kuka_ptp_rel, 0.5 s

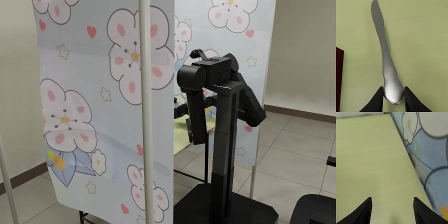R joints 32 8 -14 -127 -13 -6 37, 267 -321 95, 85 -18 -50, -21 -98 0, 49. L joints 1 16 -51 88 -18 40 -49, 355 -131 58, 80 -14 -58, -17 -99 0, 25. Camera -757 1456 795, 55 -76 -34, -81 -59 0

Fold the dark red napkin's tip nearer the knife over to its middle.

R: PTP_REL {A1 0.00, A2 0.00, A3 -0.03, A4 0.00, A5 0.00, A6 0.09, A7 0.00}
R: GRIP(50.1)
L: PTP_REL {A1 3.99, A2 -0.34, A3 -5.75, A4 -4.70, A5 4.61, A6 6.96, A7 1.13}
L: GRIP(0.0)
